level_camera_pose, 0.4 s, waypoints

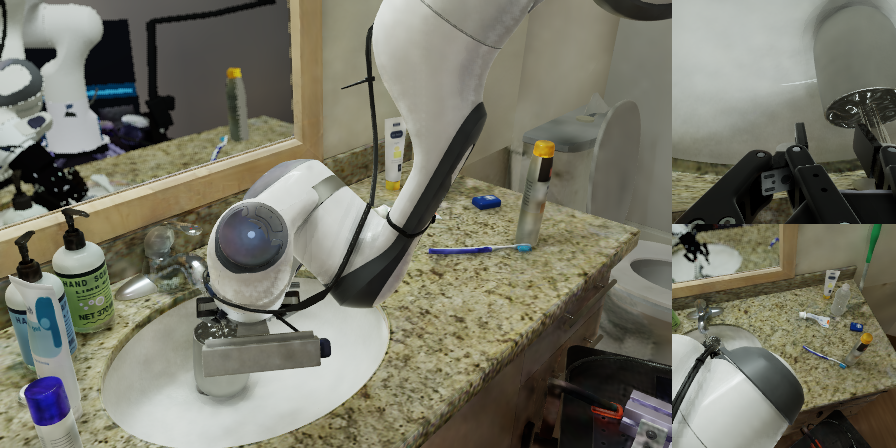R -129 519 720, -14 75 65, -98 -4 -18, 39. Camera 527, 0 45 89, 100 0 0
R468630430486575565402496482039

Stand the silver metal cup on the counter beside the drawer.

R464644441482571568402493482040
